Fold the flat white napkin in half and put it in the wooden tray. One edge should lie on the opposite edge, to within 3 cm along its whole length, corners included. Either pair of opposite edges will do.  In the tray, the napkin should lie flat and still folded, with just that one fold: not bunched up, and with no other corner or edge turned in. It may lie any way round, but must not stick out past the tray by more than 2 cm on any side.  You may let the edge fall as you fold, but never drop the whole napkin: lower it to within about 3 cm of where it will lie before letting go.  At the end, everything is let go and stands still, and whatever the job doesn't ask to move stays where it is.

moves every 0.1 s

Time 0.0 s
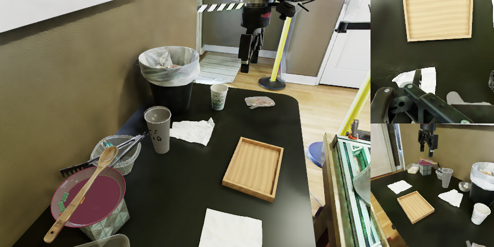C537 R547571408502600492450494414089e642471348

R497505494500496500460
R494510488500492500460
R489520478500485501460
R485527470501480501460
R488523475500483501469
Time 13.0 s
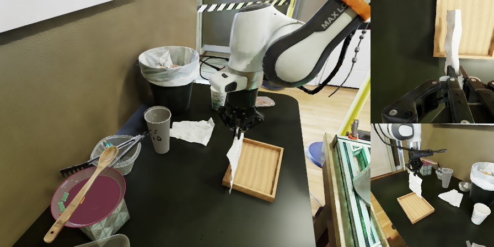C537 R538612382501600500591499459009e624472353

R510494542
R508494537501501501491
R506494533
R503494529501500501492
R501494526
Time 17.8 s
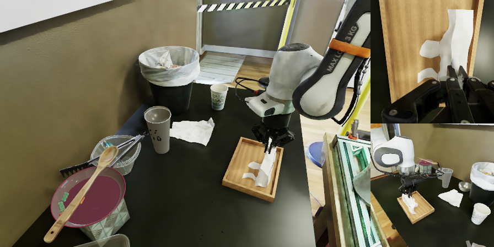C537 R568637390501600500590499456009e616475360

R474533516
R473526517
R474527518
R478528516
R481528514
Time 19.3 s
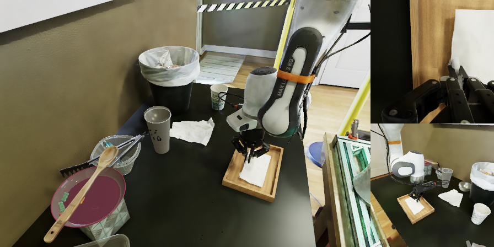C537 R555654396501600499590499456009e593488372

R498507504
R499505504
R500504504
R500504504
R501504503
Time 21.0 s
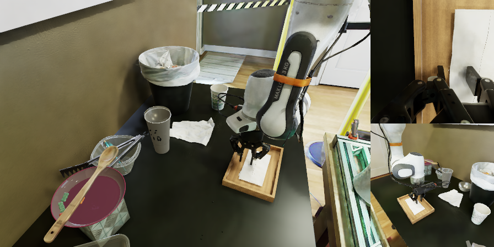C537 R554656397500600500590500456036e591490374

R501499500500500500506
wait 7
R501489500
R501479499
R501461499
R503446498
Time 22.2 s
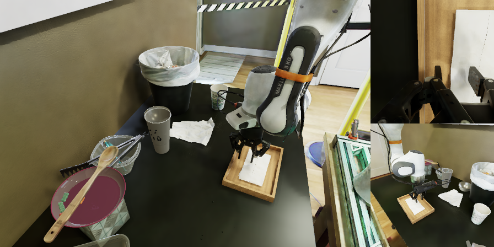C537 R553652398499600500590501456042e595487372

R504434498
R505428496
R506435494
R507445493
R507465493
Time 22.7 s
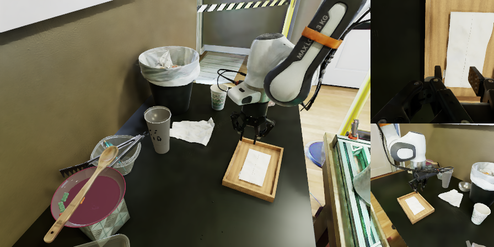C537 R553630398499600500590501457042e613476362

R507481494
R506493495
R505499496
R503500498
R502500498
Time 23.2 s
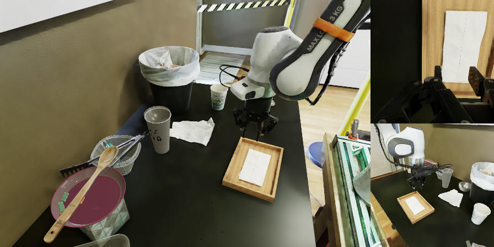C537 R554627397499600500590501457042e618474359

hold
hold
hold
hold
hold
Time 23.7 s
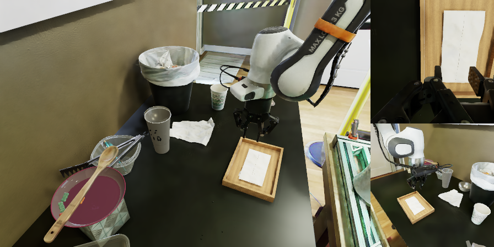C537 R555627397500600500590500456042e618474359

hold
hold
hold
hold
hold
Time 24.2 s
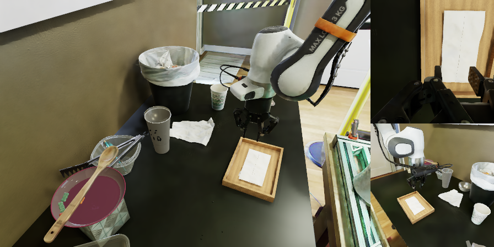C537 R554627397500600500590500456042e619474359

hold
hold
hold
hold
hold
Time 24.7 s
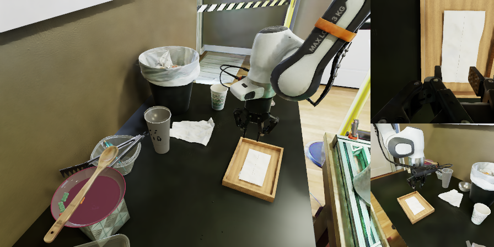C537 R554627397500600500590500456042e619474359

done
